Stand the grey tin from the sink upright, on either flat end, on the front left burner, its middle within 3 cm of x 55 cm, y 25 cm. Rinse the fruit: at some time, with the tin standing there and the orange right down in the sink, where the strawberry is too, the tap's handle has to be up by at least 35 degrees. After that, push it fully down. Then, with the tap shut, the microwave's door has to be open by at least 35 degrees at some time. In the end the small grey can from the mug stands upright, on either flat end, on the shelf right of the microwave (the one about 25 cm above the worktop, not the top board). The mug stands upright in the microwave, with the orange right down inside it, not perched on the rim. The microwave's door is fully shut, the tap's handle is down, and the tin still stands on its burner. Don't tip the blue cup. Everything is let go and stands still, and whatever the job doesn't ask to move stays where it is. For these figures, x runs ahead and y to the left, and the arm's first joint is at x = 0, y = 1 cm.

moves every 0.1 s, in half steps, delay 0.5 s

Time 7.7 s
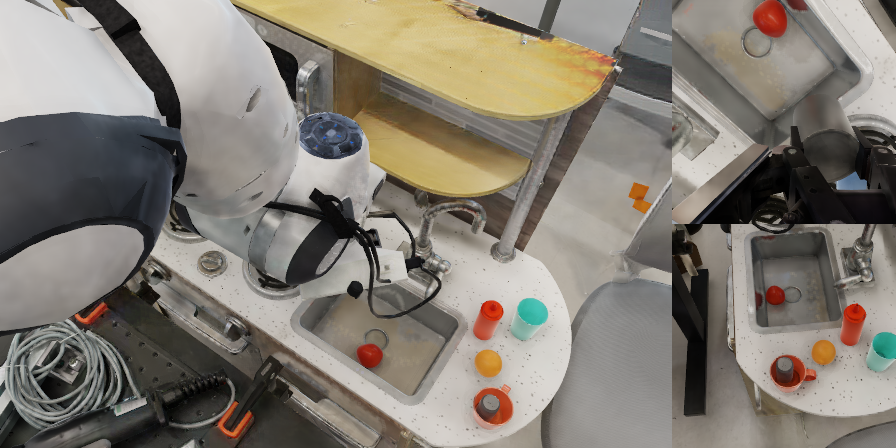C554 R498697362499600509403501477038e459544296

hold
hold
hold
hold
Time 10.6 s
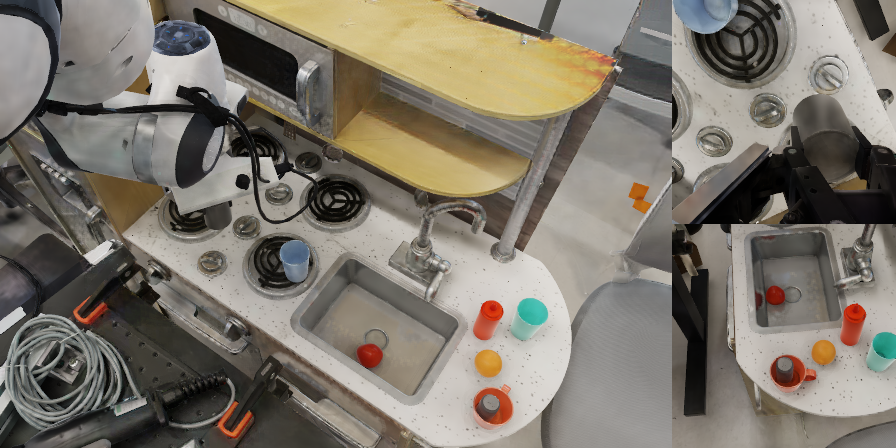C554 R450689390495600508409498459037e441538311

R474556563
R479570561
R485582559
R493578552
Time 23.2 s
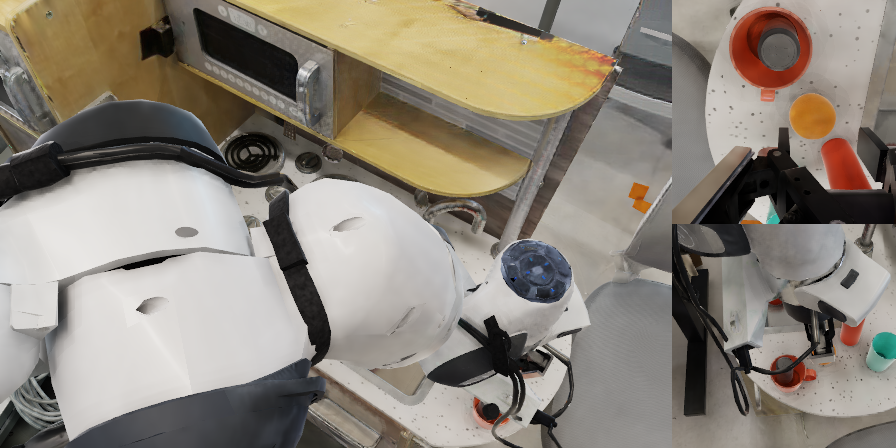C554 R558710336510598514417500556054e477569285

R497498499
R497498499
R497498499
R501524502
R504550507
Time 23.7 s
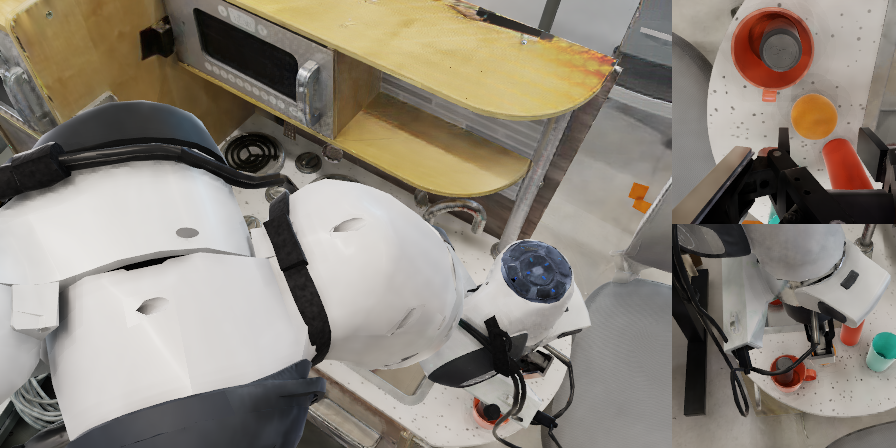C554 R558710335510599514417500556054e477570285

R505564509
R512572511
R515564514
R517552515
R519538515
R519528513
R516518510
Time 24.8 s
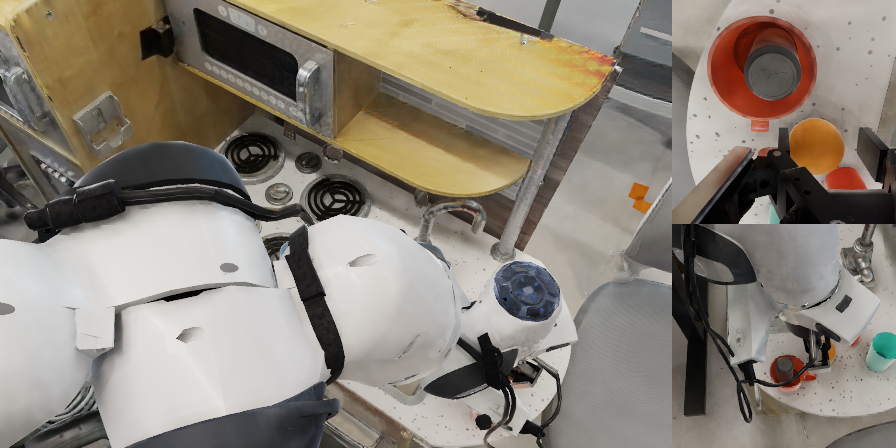C554 R557721336508599514417499556054e479578286

R506510505
R505508503499500498460
R503504501500500500460
R503500501500500500460
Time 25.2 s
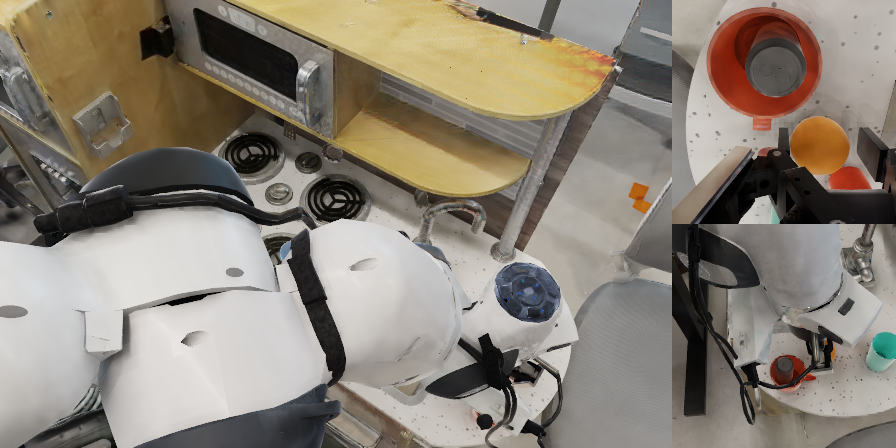C554 R558722337509599514417499556054e479580286

R502498499500500500460
R497500499500500500460
R497500499501500502460
R498498501501500502460
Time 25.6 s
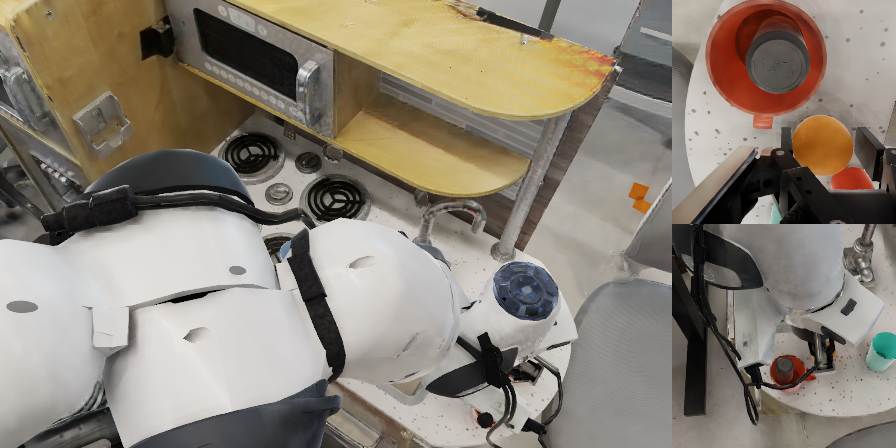C554 R559723337510599514417500556042e479581287

R497498499
hold
hold
hold
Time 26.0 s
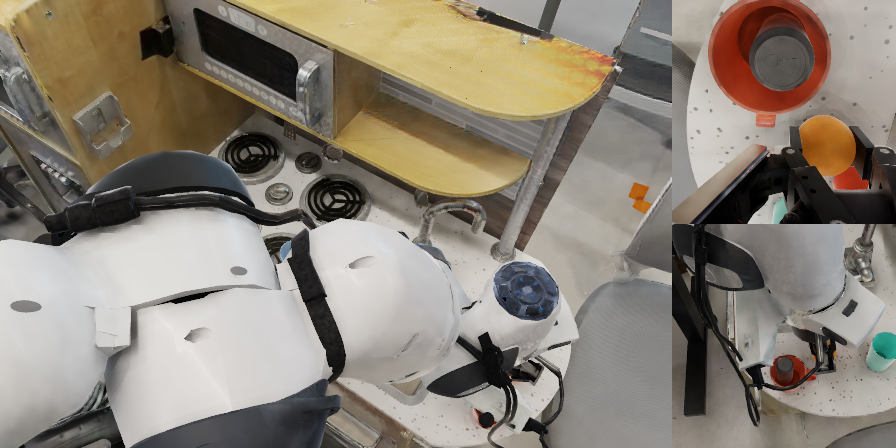C554 R559723337510599514417500556039e479581287

R495478497
R494456494
R490422488
R482392483
R474378477
R465374475
R462406479
R459440484
R460470487
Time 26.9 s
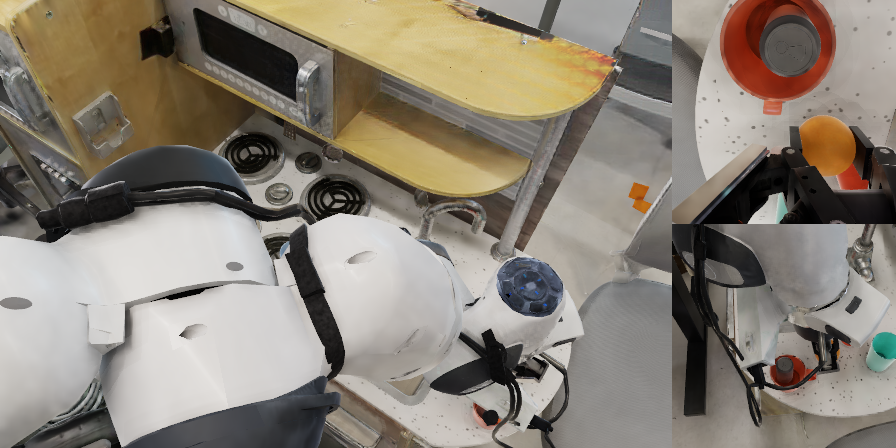C554 R561717337512598514417502556039e478577286

R466488492
R473492494
R479490494
R484486495
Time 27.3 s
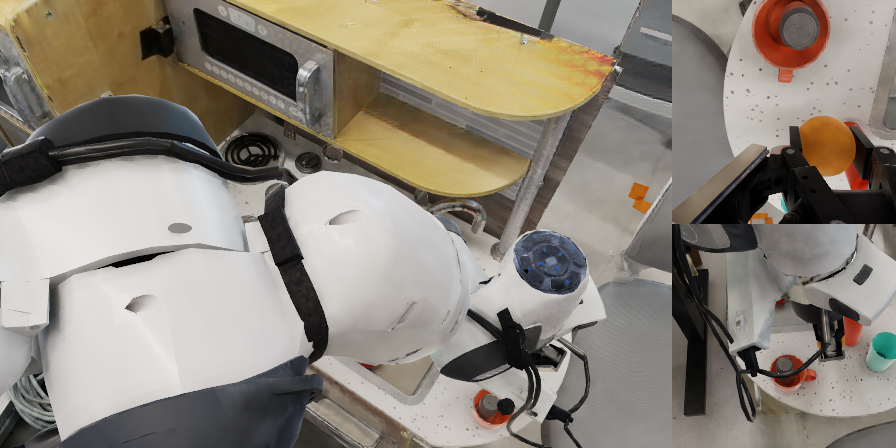C554 R561703335512598514417502556039e476567284

R491486497
R495488497
R497494499
hold
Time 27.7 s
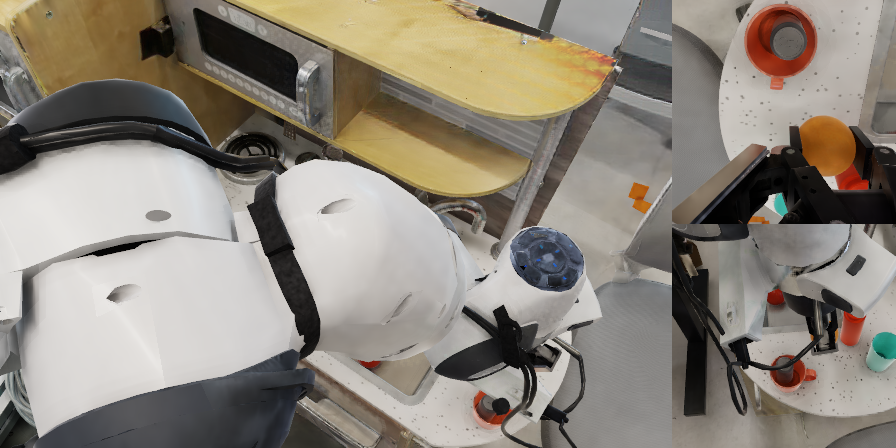C554 R558704335510599514417500556039e475564284

R501504502
R503506501
R503504501
R504504501
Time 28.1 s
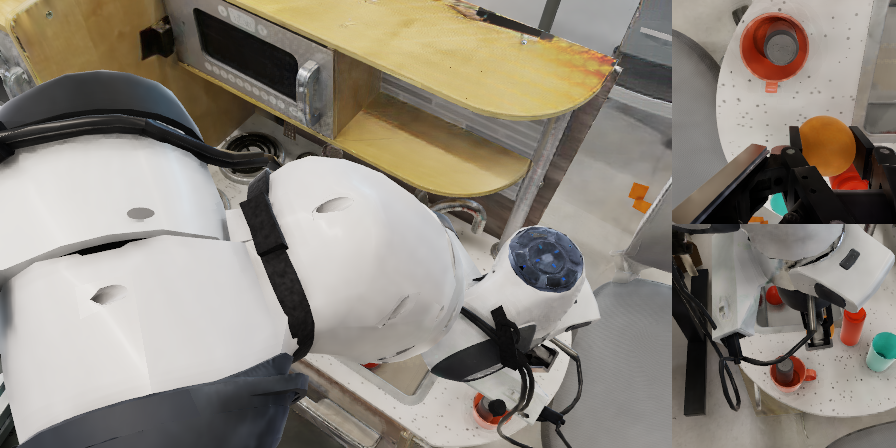C554 R557701334509599514417500556039e475562283

R504504501
R504504501
R504504501
R504504501
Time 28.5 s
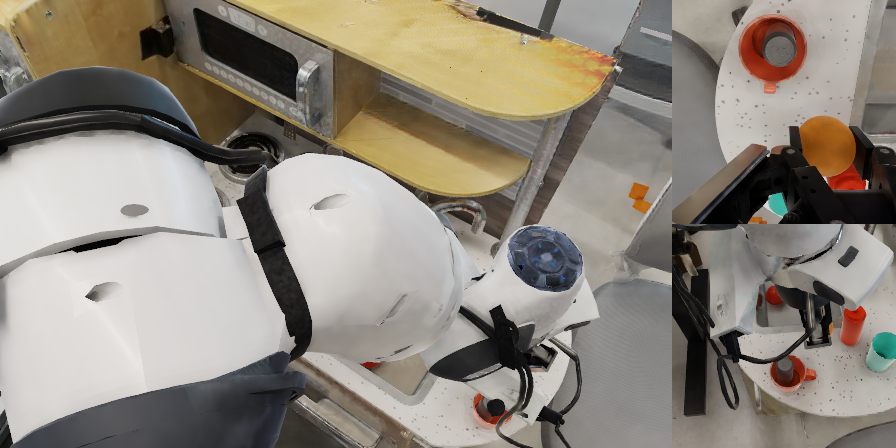C554 R557701334509599514417500556039e474562283

R481510521
R458514540500502500490
R456514541
R445516551497504499490
R440514555497506497490
R432514557497508497490
R452508540496508495490
R449506539496508495490
R447504538496508495490
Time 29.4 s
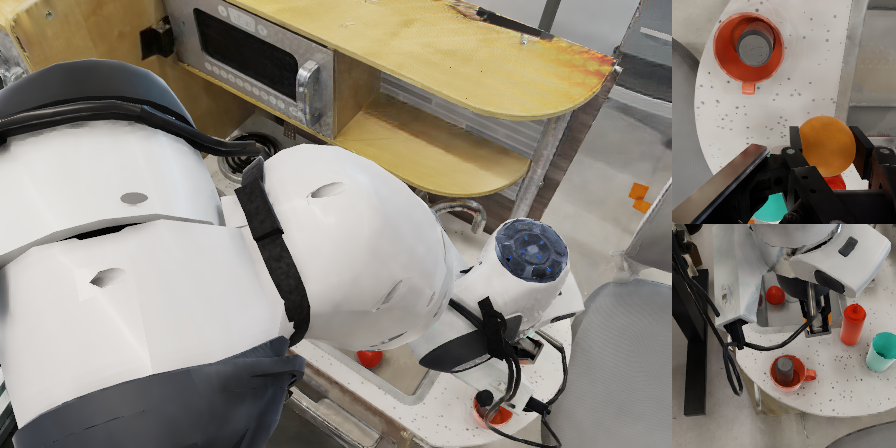C554 R551703339507599514416498554039e474562286

R439506545496508495490
R451500532498508494490
R452510534498508494490
R451522532497508497490
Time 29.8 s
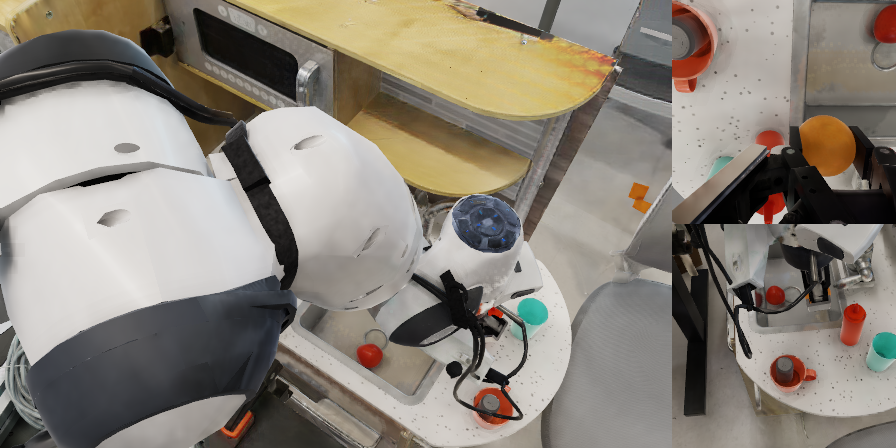C554 R542706348506599513417498555039e472562292

R448534535497508497490
R458556532499508496490
R468578525500506494490
R480594517500506494490
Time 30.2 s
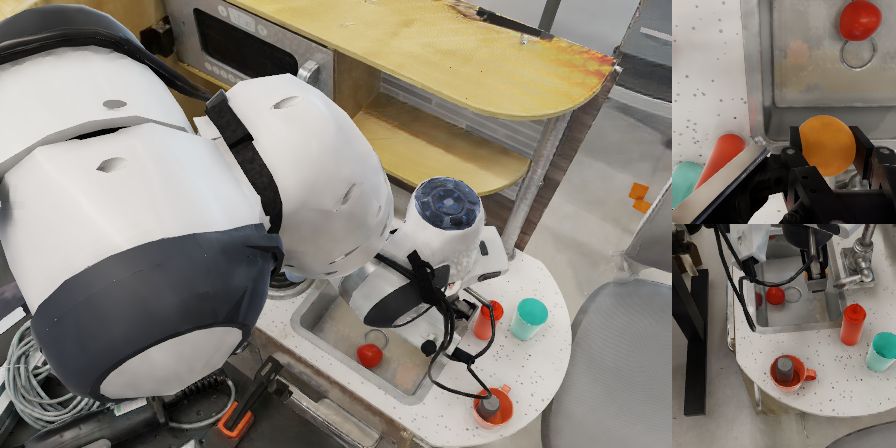C554 R533709355506599513417498556039e469562298

R495604512500506494490
R508608512500506494490
R517582514502504493490
R519568515501504491490
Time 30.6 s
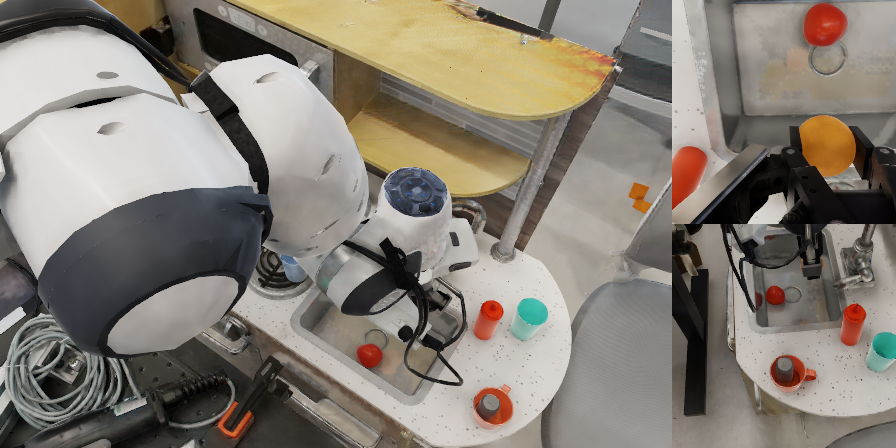C554 R525715359505599511418498557039e467565303

R521556514501504491490
R519544513501504491490
R517538514502504493490
R516528512502504493490
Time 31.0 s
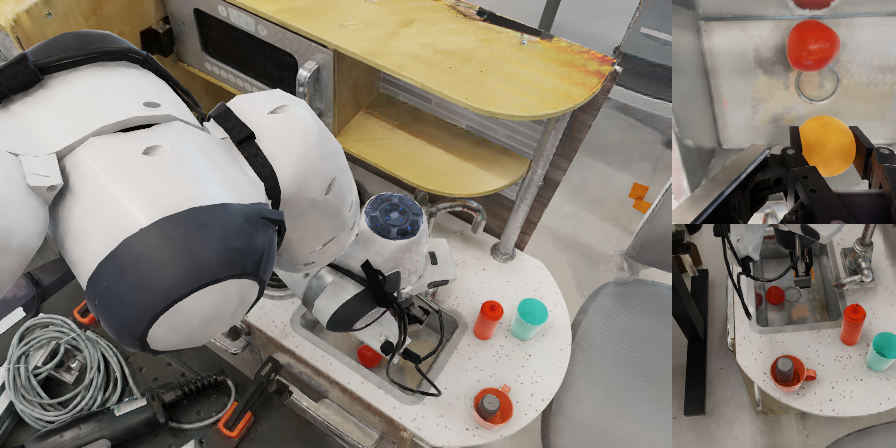C554 R521729359504599511418497558039e468574307

R516522512500504494490
R514516510500502494490
R514510510500502494490
R511508509500502494490
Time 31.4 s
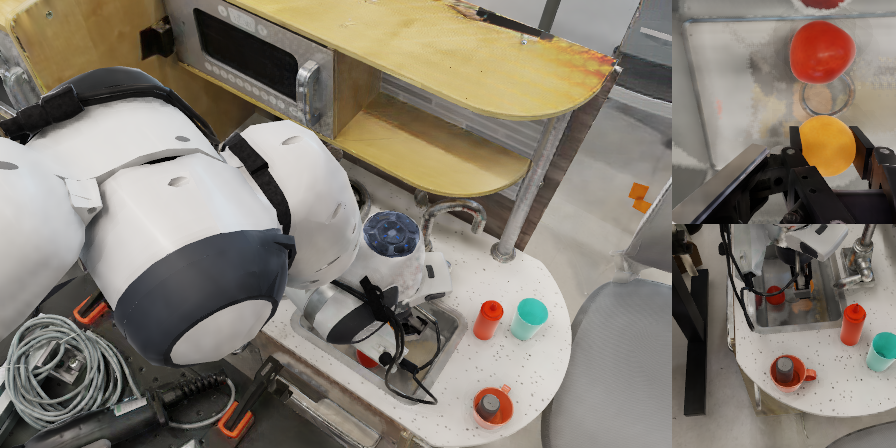C554 R522736359505599511419498558039e469581308

R511506509500502494490
R509506508500502494519
R509506508500502494519
R506504506500502494519
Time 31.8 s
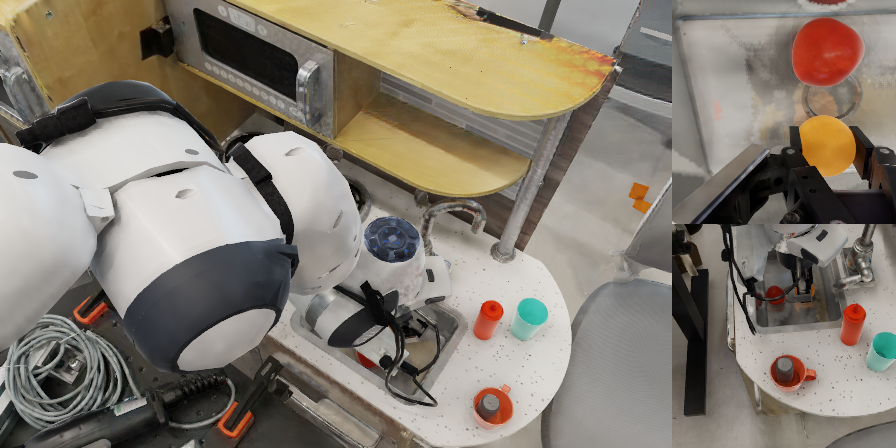C554 R523738360505599511419498558039e470584308

R506504505501502496511
R503502503
hold
hold
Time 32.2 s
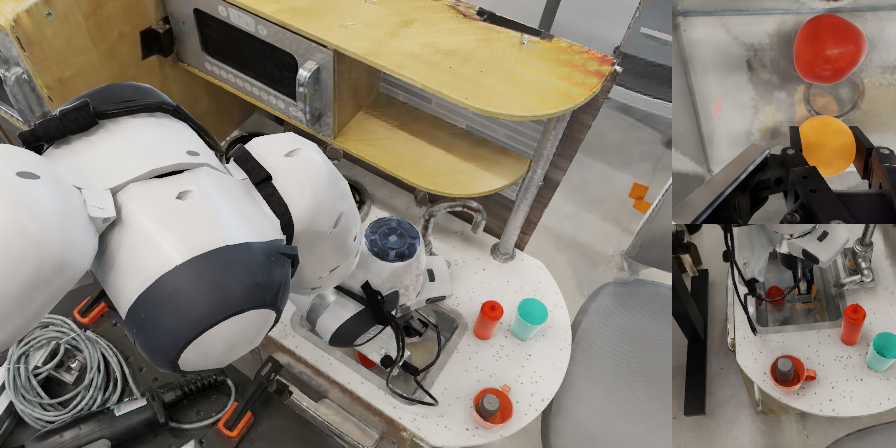C554 R523738360506599511419499558046e469584308

hold
hold
hold
hold
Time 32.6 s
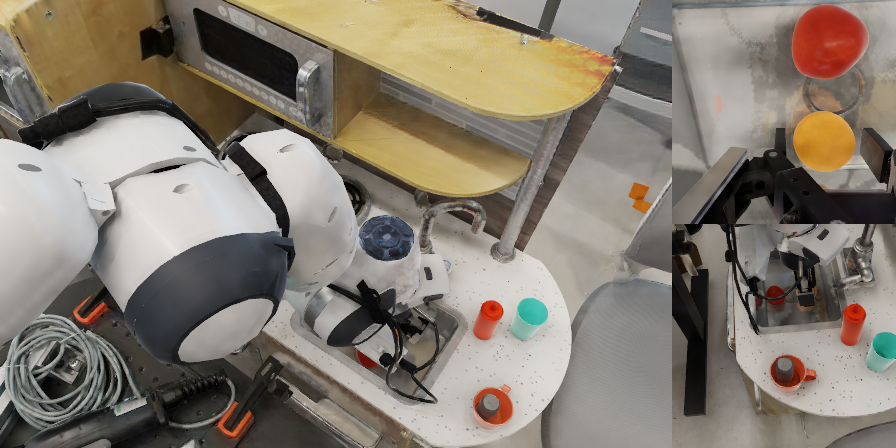C554 R524739361508599511419500559058e469585310

hold
R499462498
R499426498
R497380497
R489344493
R481328487
R471326480496500508500
R463374476494500508500
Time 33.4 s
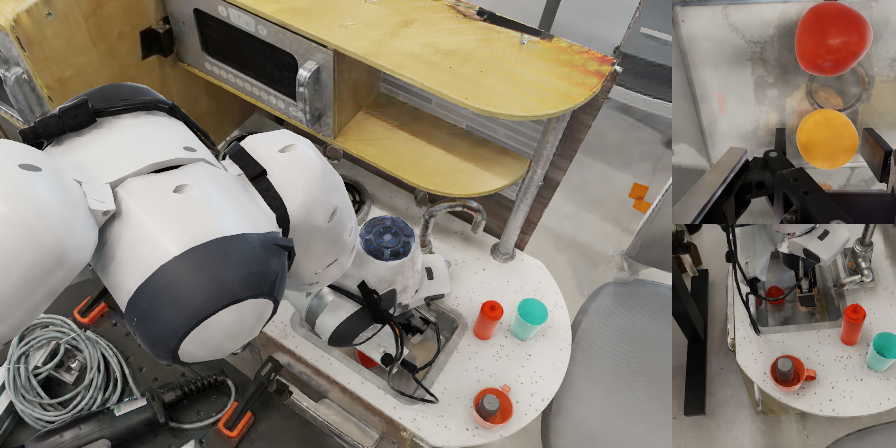C554 R525737362509599512419501559058e468582309

R461422475495500510500
R462464474497500509500
R466488479496500508500
R472494484498500507500
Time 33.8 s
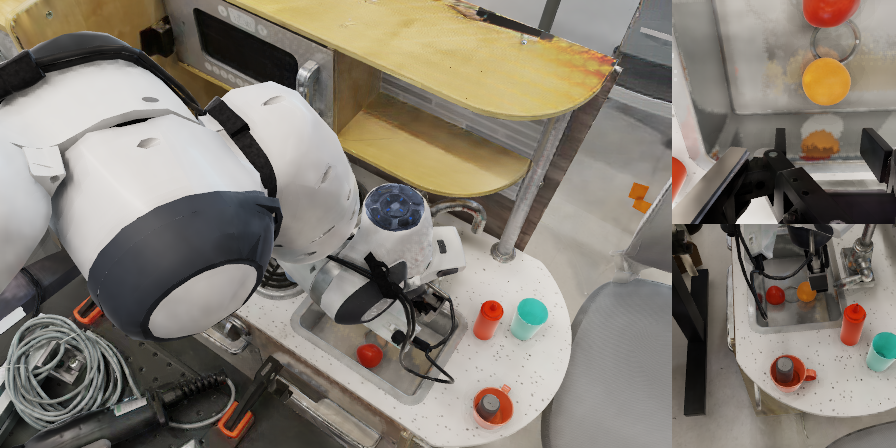C554 R529717364512598513420502559058e466570308

R477492488498500507500
R485488492
R492486494
R496488495
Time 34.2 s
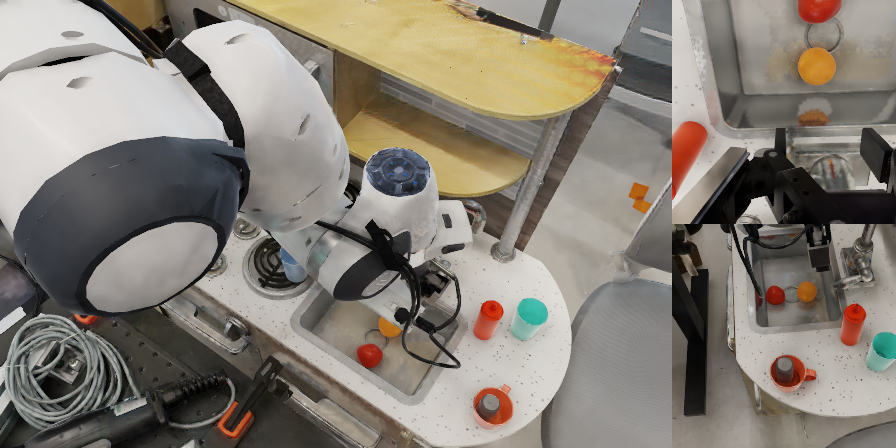C554 R527708363511599512420502559058e464560306

R497494499
hold
hold
R501506502
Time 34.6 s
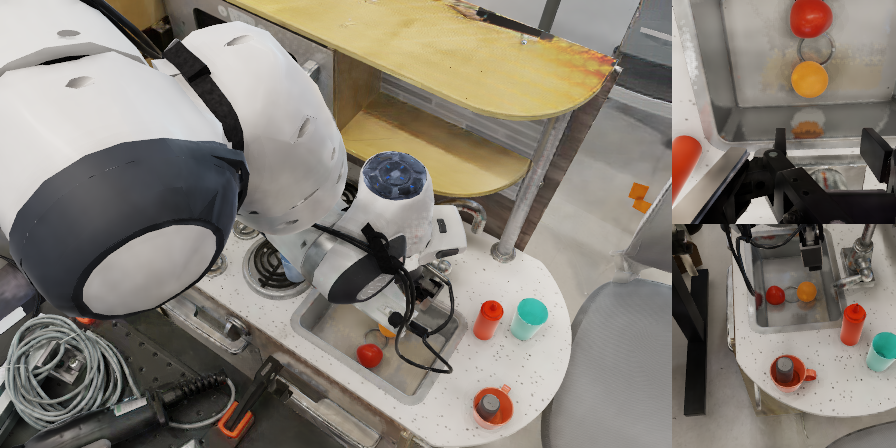C554 R524708361508599511420500560058e464559305

R503504501
R504504501
R504504501
R504504501
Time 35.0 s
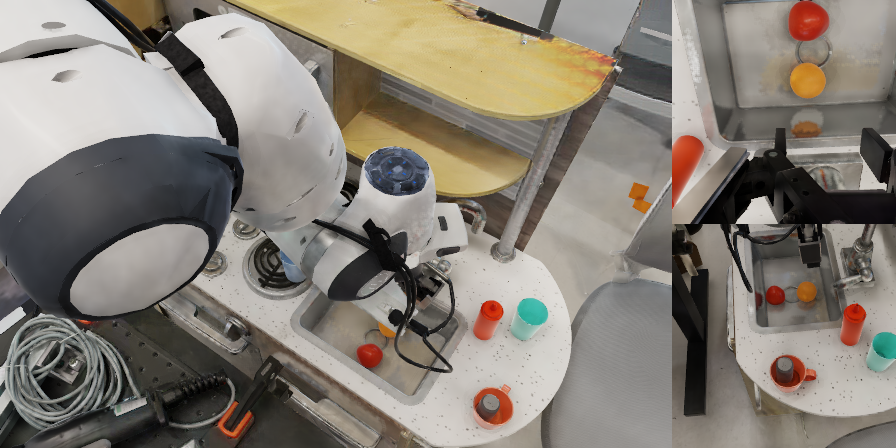C554 R524707361508599511420500560058e463557304

R504504501
R504504501
R504504501e501504502
R503506497e501504502
R504508492e501506504
R504512486499500503500e499506504
R504514480499502504500e498506507
R500516475498502507500e497506509
R499518471499502509500e495506512
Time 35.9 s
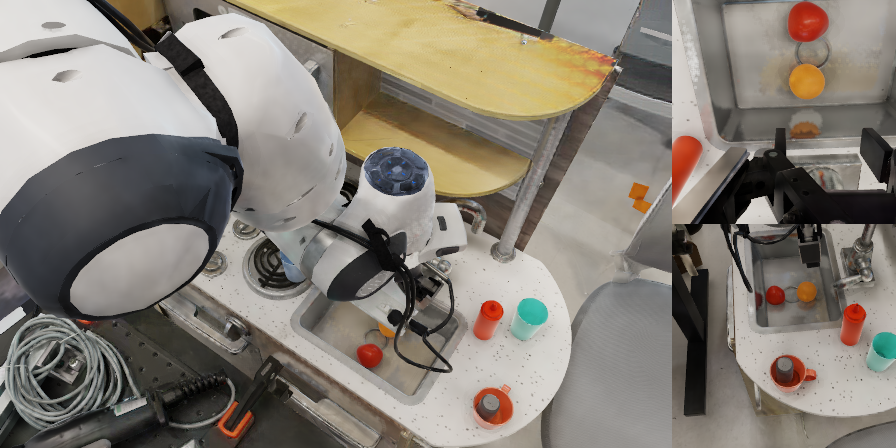C554 R523707361508599511419500559058e463557304

R497518470499502509500e494506514
R495520470499500511500e493508517
R491520471499500511500e490508520
R489520472502500512500e490508522
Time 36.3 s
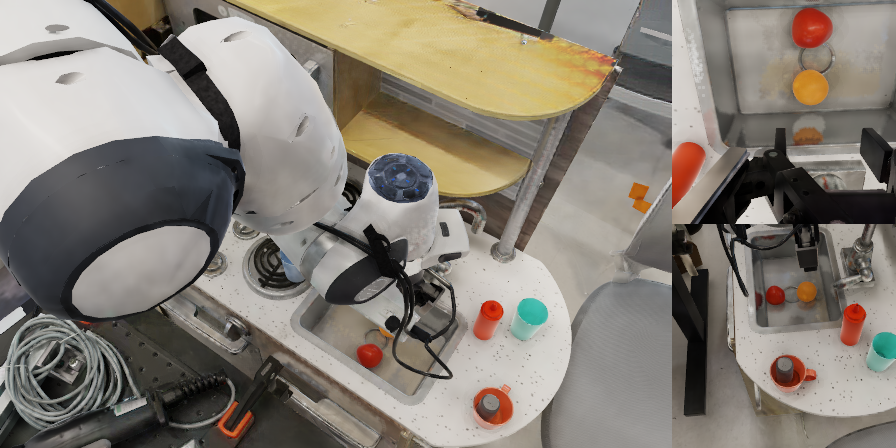C554 R524708358506599511419499559058e464558304

R488520475504500511500e489510524
R489520478506500511500e489510524
R488520483509500510500e489512524
R488518487513500508500e489512524
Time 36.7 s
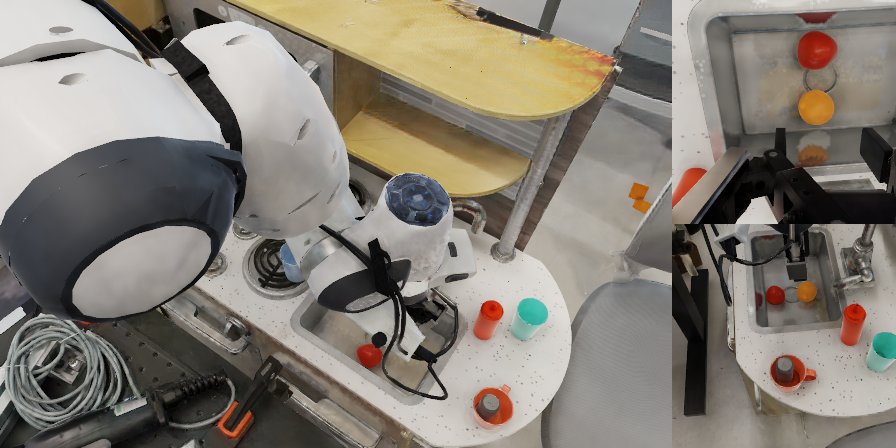C554 R523711352499599511420493560058e463558305

R489518493515500508500e489514524
R491516499518500505500e489514524
R495512504520500502500e489514524
R499510511522502497500e489514524
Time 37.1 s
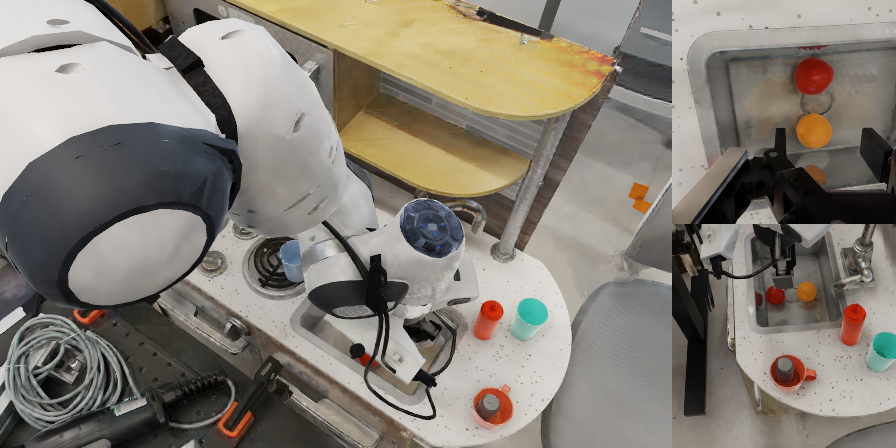C554 R520714347492599514421485559058e463559306

R505508515523502495500e487514525
R509506520524502490500e487514525
R516502524525502488500e487514525
R521500527526502483500e489514524
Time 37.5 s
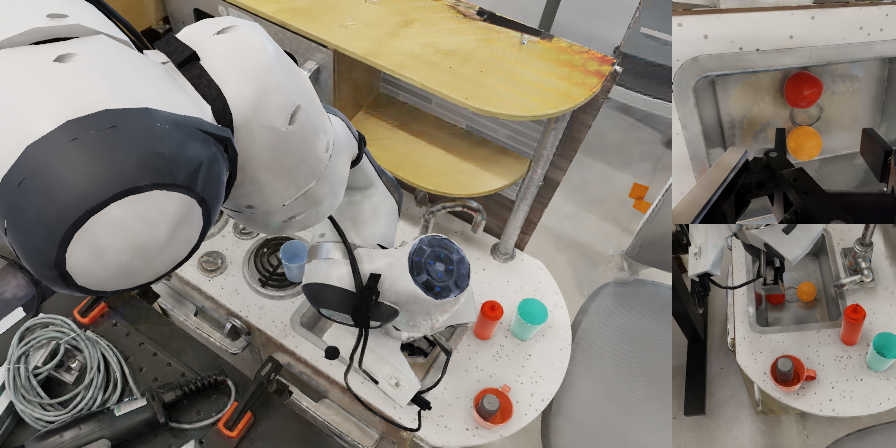C554 R517716346488596524422476558058e462560308

R528498529525502480500e488514523
R534496529524504476500e488514523
R540492527523504474500e488514523
R544490526521504473500e488514523
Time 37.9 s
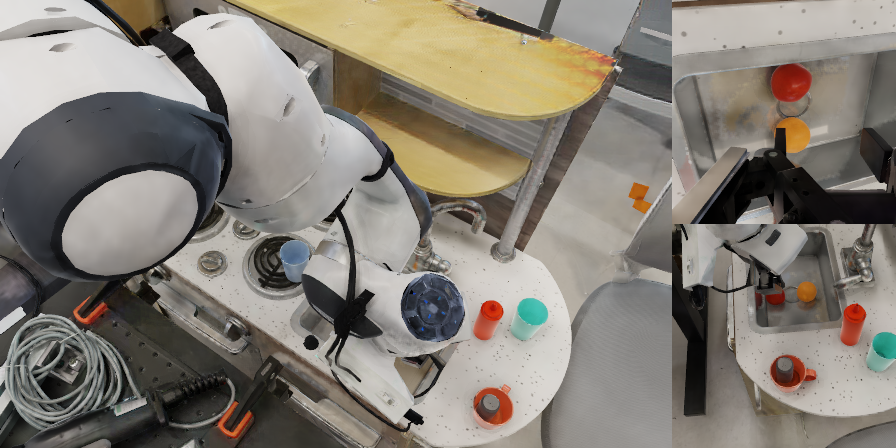C554 R516716348490592537422470555058e460560311

R547488523518506471500e488512521
R551488522516506470500e490512520
R550488520513506469500e490512520
R549488516511506469500e490512520
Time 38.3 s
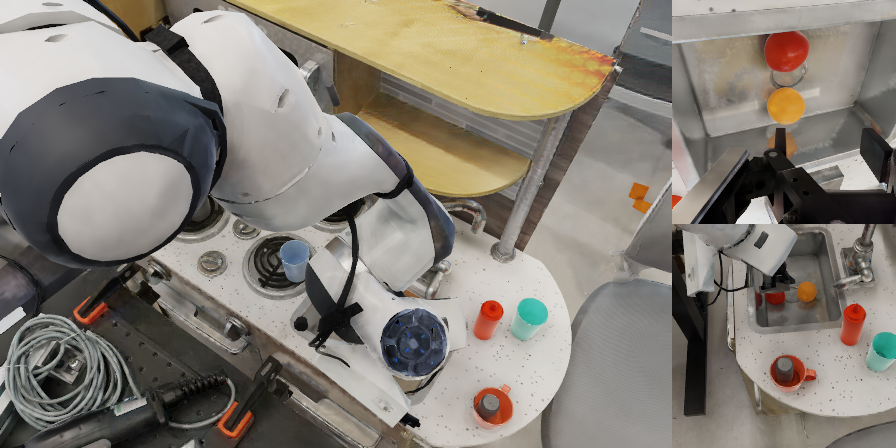C554 R519715352498587549420470552058e459561312

R547488510508506472500e489512518
R542490508506506473500e491512518
R539492504503506476500e490510516
R533494504502506480500e492510515
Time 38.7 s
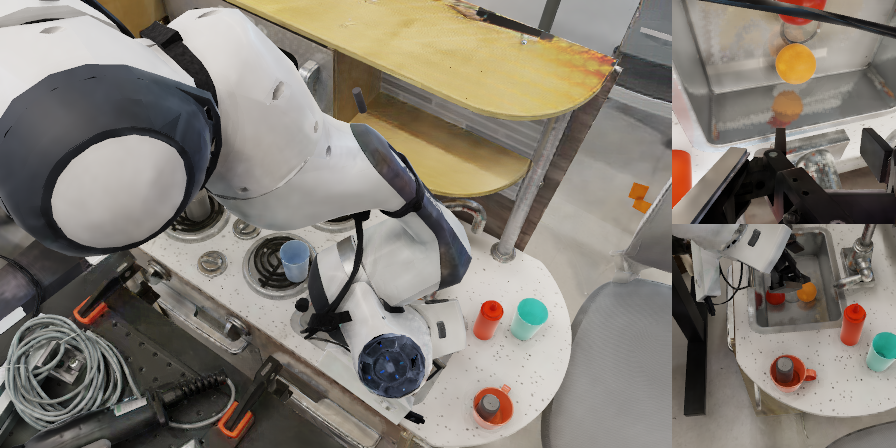C554 R526711357513579560417476551058e458562314

R528496502502504485500e492510515
R521500500499504490500e493510513
R514504498498504492500e493508513
R508506498
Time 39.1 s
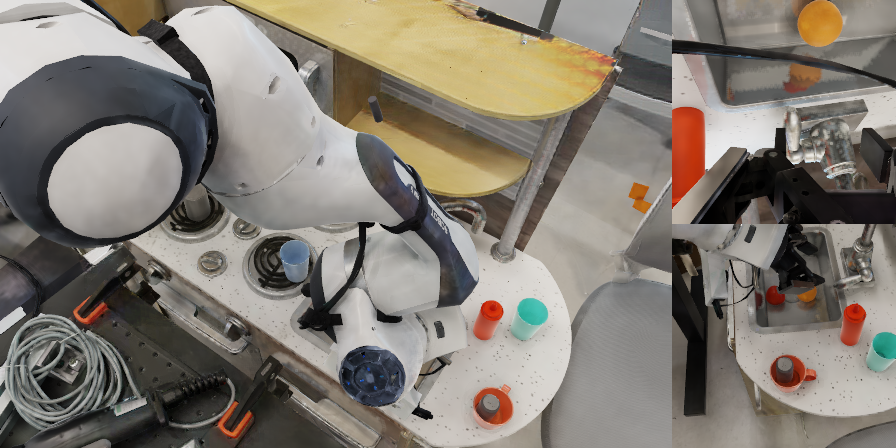C554 R531708359525573563416484552058e458562315

R505508496
R505508496
R505508494
R503508497
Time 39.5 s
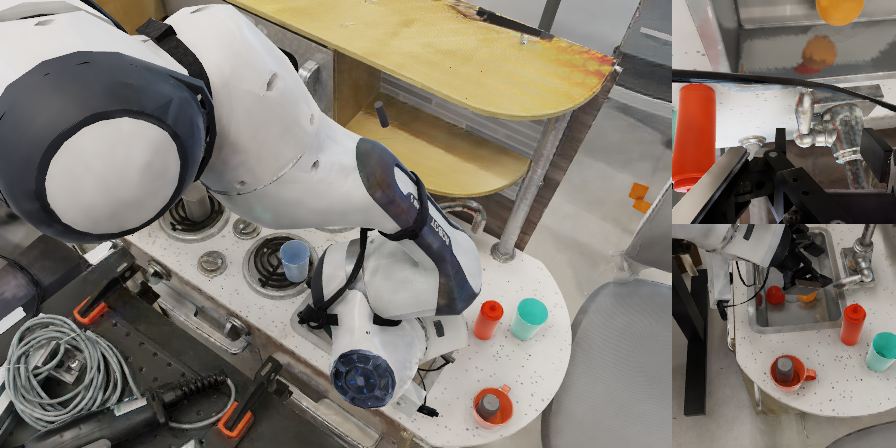C554 R534707360530570564416488553058e457563316

R501506497
R502504499
hold
hold
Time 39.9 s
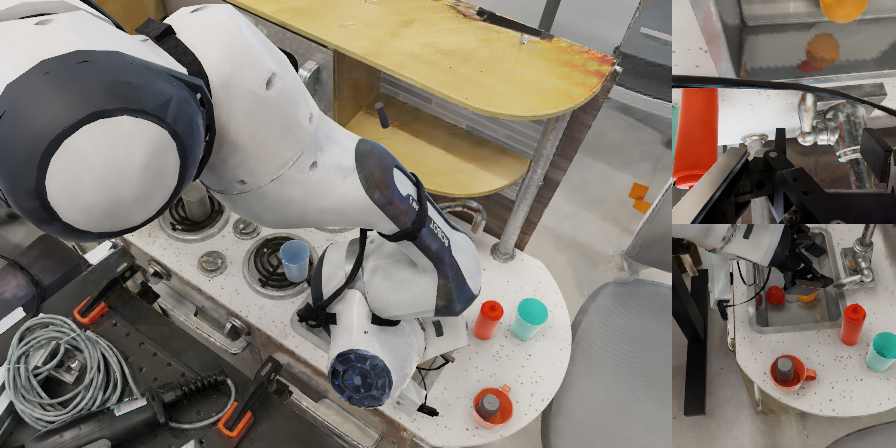C554 R535707360532570564416489553058e457563316

hold
hold
hold
hold
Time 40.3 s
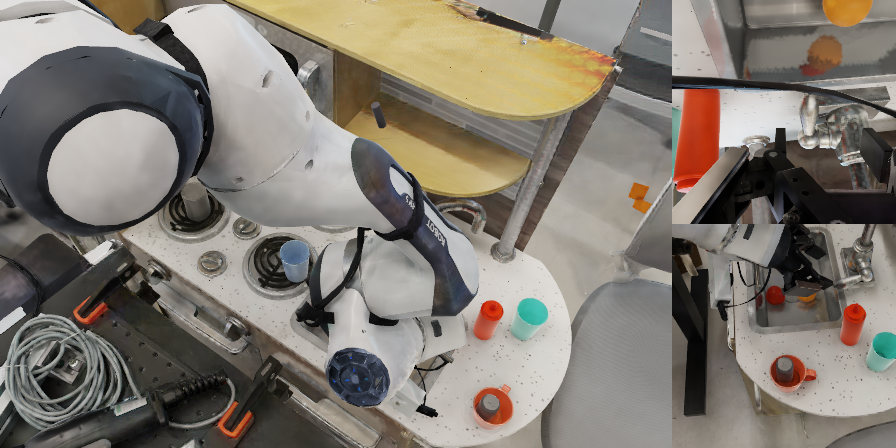C554 R535708360532570563416490554058e456564317

hold
hold
hold
R503516510509500495493
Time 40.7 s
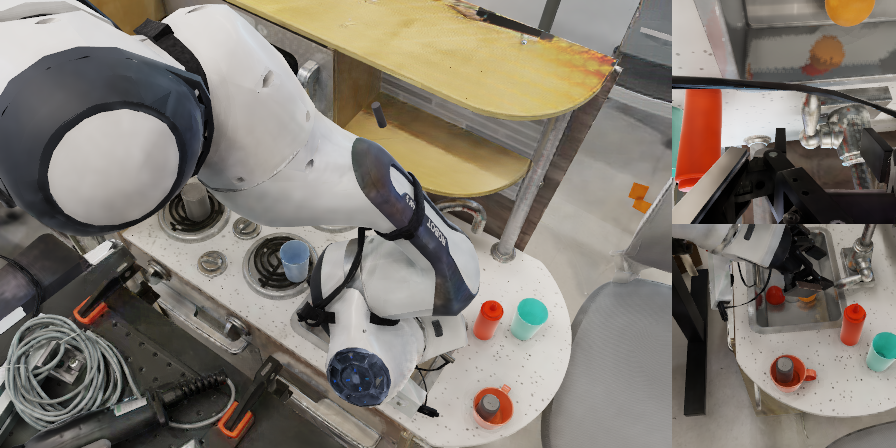C554 R535708360532571563416490554058e456564317

R509532520518500490493
R512548532523498486491
R517562534525496486495
R521558533520498490500
R525546532515498493500
R524530528509498495500e509550508
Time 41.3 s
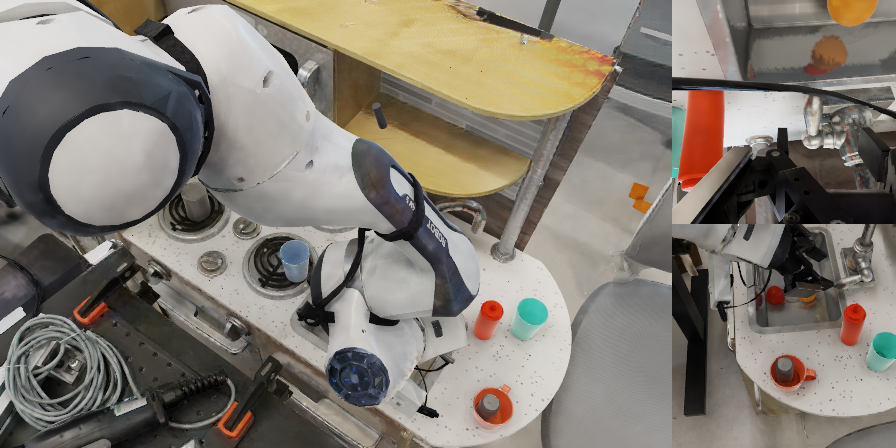C554 R536708360534569564417491555050e457566318

R521516527507498496500e500536508
R515508522506498498500
R510506518
R506504511
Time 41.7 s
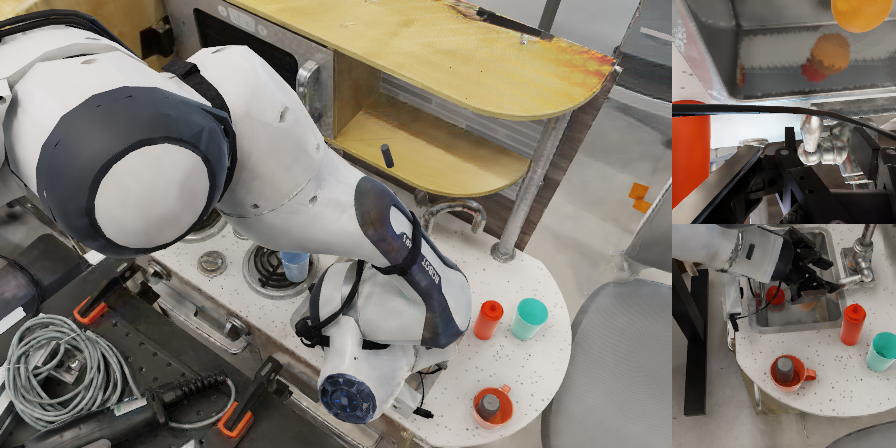C554 R536716364537562569416490553046e459573319

R504502507
R501502504
hold
hold
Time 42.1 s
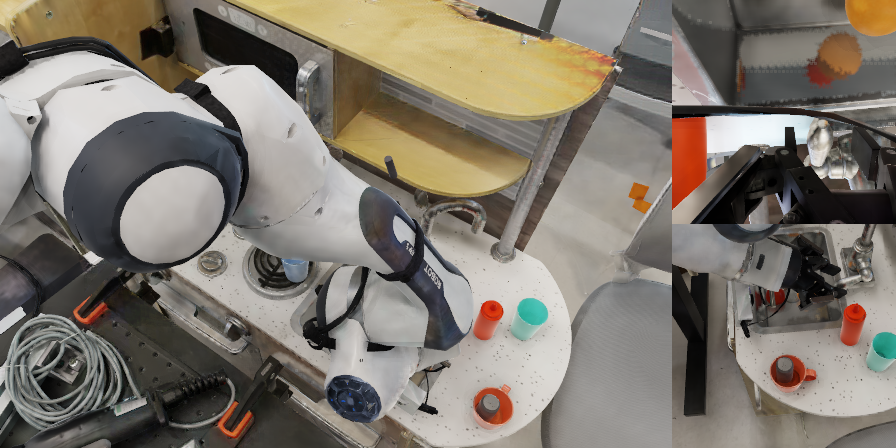C554 R539719367538560571416491553046e460578319

hold
R499500503503500501460
R499500503502500499460
R499500503502500499460
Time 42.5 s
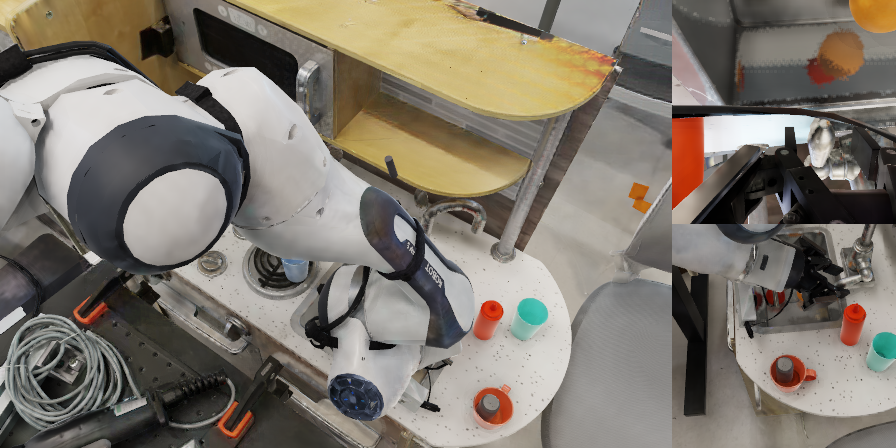C554 R540719368538560571416491553046e460579319

R501500502502500499468
R500500500500500500478
R498500501500500500479
R498500501500500500479
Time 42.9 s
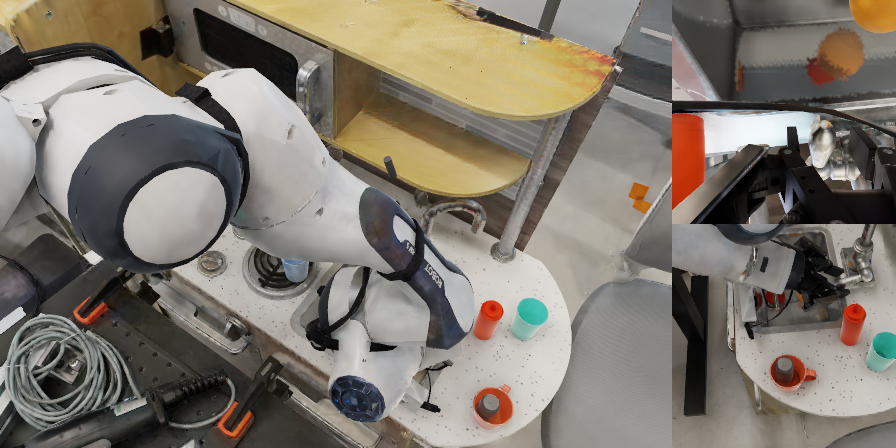C554 R540719368537559571416490553037e460579320

R498500501500500500479
hold
hold
hold
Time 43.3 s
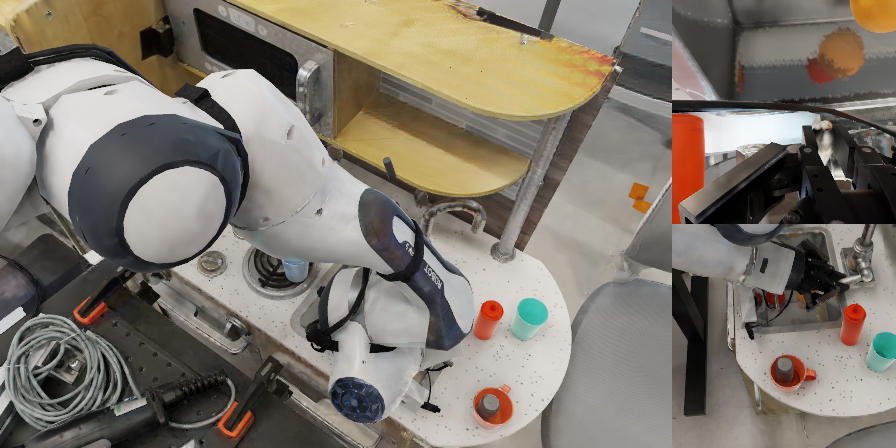C554 R540720368537559572416490553020e459579320

hold
R498496501491500505490
R497490499482500510490
R497486497472500517490
R494480495463500522490
R494476495460500525490
R495474497458500526490
R497472499458500526490
R498472501459500523490
R499472503461500523490
R499472504460500521490
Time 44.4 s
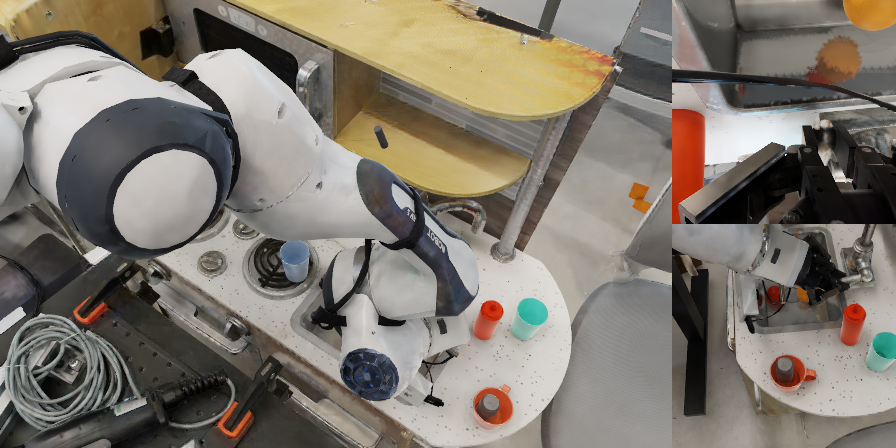C554 R539718368531572562416489554021e457577322

R502472506460500521490
R502470508460502521490
R503472510462500520490
R503474510464500520490
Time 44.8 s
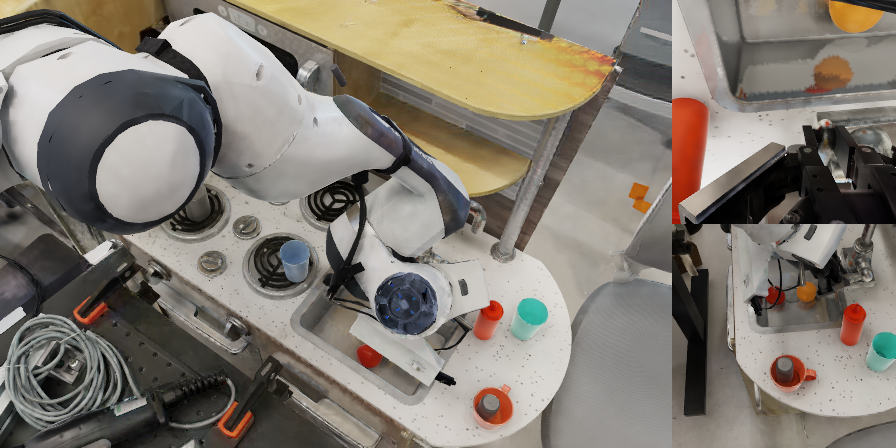C554 R539716367521586548417489555020e454575324

R503482510475500514490
R502488508486500509490
R502492506495500504490
R502494506
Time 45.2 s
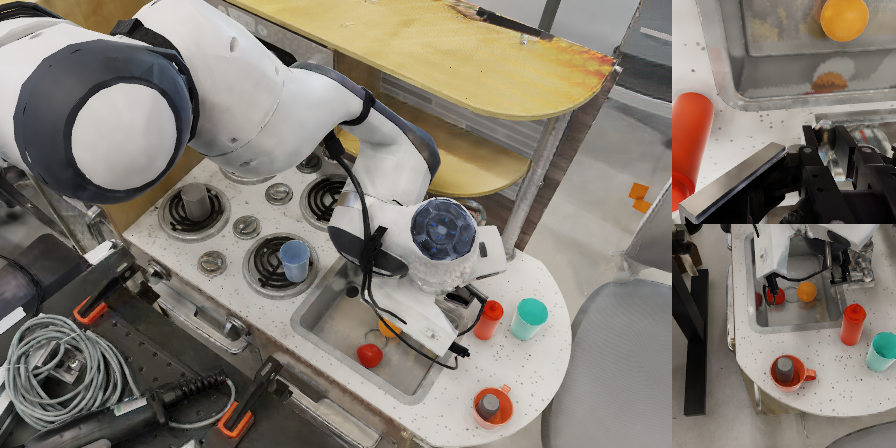C554 R539713367510595529419491557021e450575328

R502494506
R502494506
R502494506
R502494506
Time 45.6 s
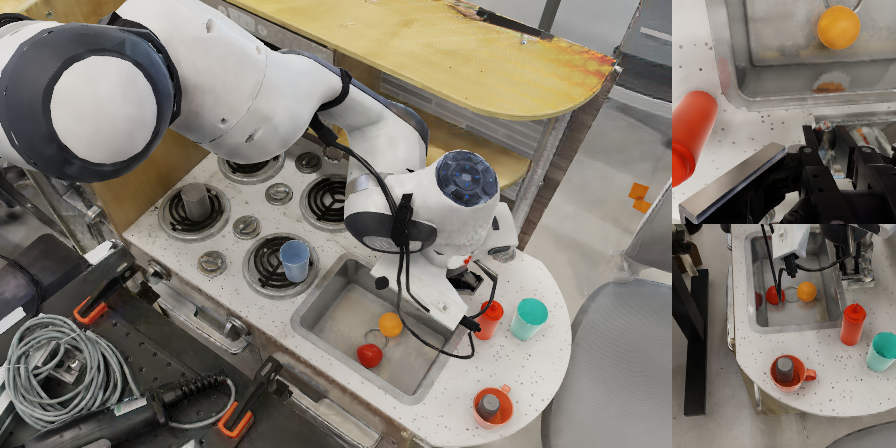C554 R539711368504598517419493559020e446577331

R502496506
R502496506
R502496506
R502496506
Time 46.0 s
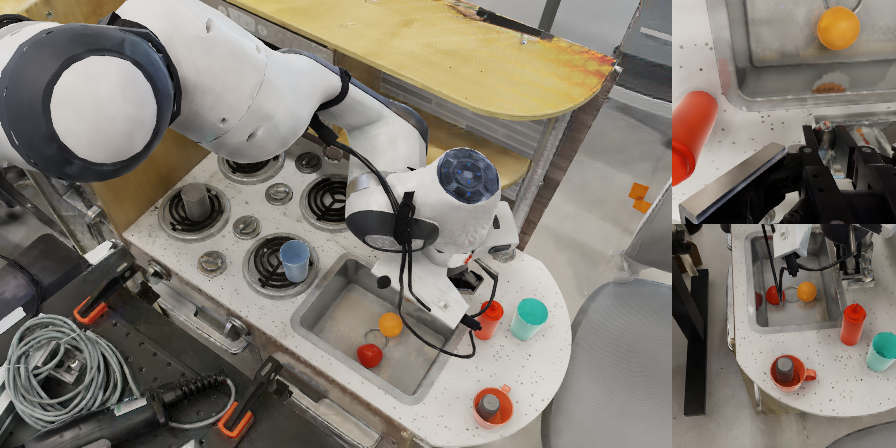C554 R540711368503599516419493559020e446578331

R502496506
R502496506502500499514
R502496506502500499512
R502496506502500499512
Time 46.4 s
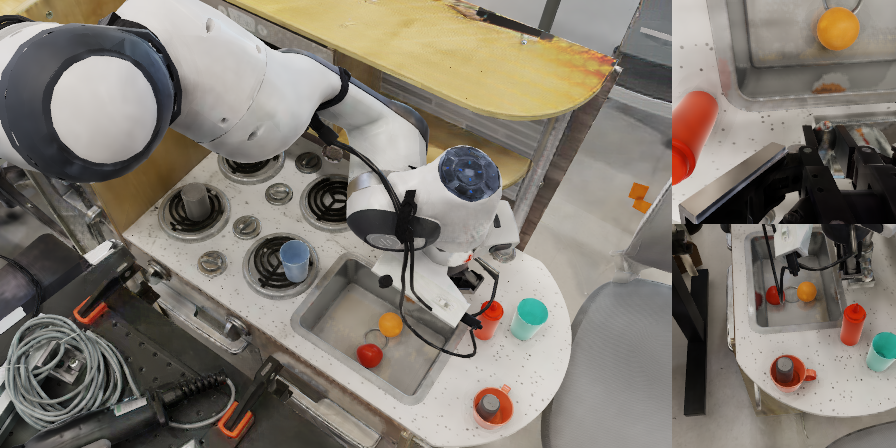C554 R540710368503599516419493559020e446578331

hold
R498506486
R496508480
R496508480
R497506484
